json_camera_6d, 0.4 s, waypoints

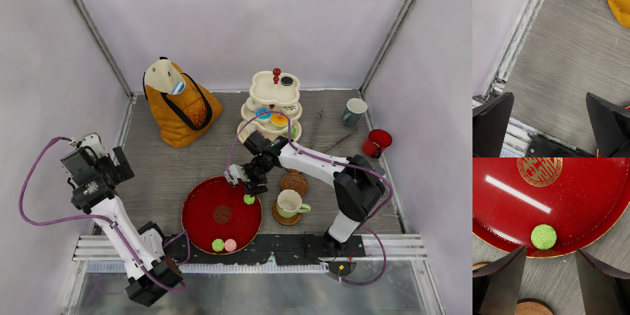R 41 109 932, -53 62 58, -45 -78 43, 57. L -392 51 817, -30 -27 92, 91 -38 18, 86. Camera 963, -4 -50 -86
{"right": {"position": [0.041, 0.109, 0.932], "rotation": [-0.724, 0.032, -0.689, -0.448, -0.782, 0.434], "gripper": 0.057}, "left": {"position": [-0.392, 0.051, 0.817], "rotation": [-0.300, -0.885, -0.355, 0.906, -0.381, 0.183], "gripper": 0.086}}

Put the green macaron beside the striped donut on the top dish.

{"right": {"position": [0.039, 0.131, 0.950], "rotation": [-0.730, 0.072, -0.680, -0.491, -0.746, 0.449], "gripper": 0.057}, "left": {"position": [-0.392, 0.051, 0.817], "rotation": [-0.300, -0.885, -0.356, 0.906, -0.381, 0.183], "gripper": 0.086}}
